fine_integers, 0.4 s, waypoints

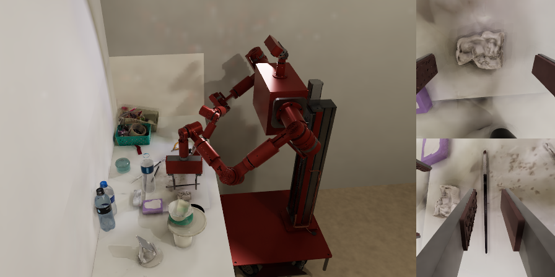R 451 93 67, 54 41 -74, 2 -88 -47, 23. L 463 214 69, 0 -1 -100, -99 11 0, 94. Camera 500 1558 1260, -9 -82 -56, -99 11 0
45136,9283,6703,-25532,1578,-7546,2268,46344,21379,6913,20924,-23339,137,9400

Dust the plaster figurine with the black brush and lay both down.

42998,5123,9752,-25544,1689,-7563,2842,44627,24011,10656,21042,-23286,65,9312
